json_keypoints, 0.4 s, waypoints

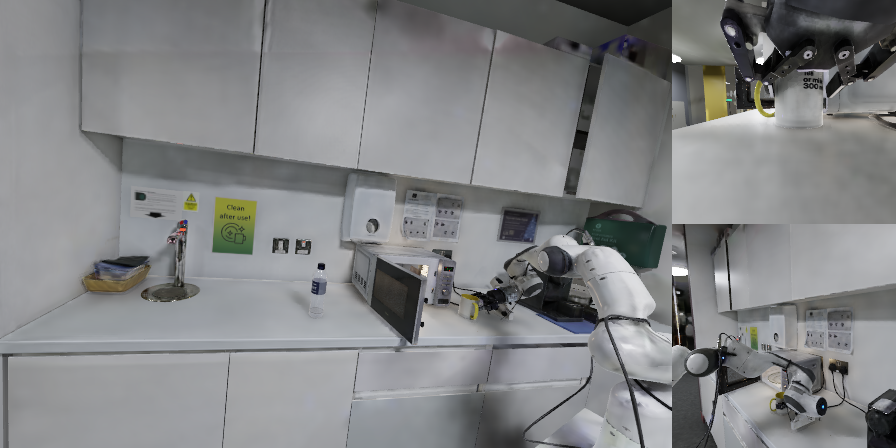R 606 -256 53, 36 85 -37, 92 -39 -1, 87. Camera -122 973 498, 86 -50 -10, -49 -86 12
{"arm": {"points": [562.6, -358.2, 97.8, 556.8, -234.6, 53.5, 655.3, -276.7, 52.7]}}

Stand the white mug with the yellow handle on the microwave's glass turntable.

{"arm": {"points": [564.9, -336.4, 90.4, 563.5, -212.1, 47.4, 661.0, -257.4, 47.8]}}
